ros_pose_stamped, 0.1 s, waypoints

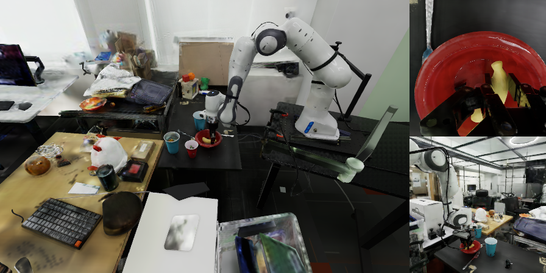R 524 105 38, -2 0 -100, -42 91 1, 24. Camera 201 1063 926, 28 -71 -64, -93 -37 0
pose: {position: {x: 0.5242, y: 0.1054, z: 0.0382}, orientation: {x: 0.214, y: -0.977, z: -0.002, w: 0.011}}
gripper: {position: 0.0244}

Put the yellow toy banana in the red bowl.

pose: {position: {x: 0.5280, y: 0.1067, z: 0.0390}, orientation: {x: 0.215, y: -0.977, z: -0.003, w: -0.001}}
gripper: {position: 0.0007}
